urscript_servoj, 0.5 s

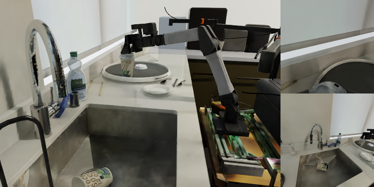R joints -26 118 105 2 0 0, 562 -271 170, 88 -43 -19, -44 -90 0, 73. Camera 280 972 403, 15 -92 -36, -99 -16 1
servoj([-0.4487, 2.0509, 1.8301, 0.0301, 0.0012, 0.0023])
rq_move(3)

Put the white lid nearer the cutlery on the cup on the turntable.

rq_move(2)
